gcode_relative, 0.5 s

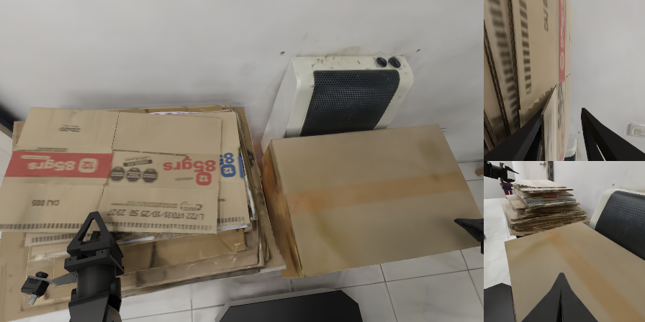R 364 -268 154, 46 87 -20, 88 -47 1, 0. L 430 520 196, 96 15 -24, 25 -2 97, 39. Camera 315 322 733, 38 -15 -92, -12 -99 11

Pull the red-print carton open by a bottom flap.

T2 G91 G1 X15.3 Y1.3 Z-0.7 A0.0 B0.0 C0.0 S39.7
